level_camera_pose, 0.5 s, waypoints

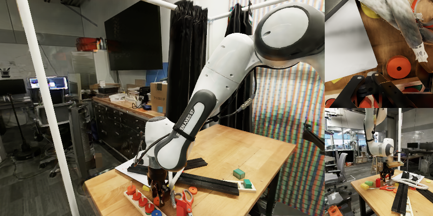R -31 515 532, 0 100 0, 55 0 -84, 51. Camera 530, -1 24 97, 100 3 0
R492629383500600500555500416051

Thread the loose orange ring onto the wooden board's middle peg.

R493629382500600500555500416050
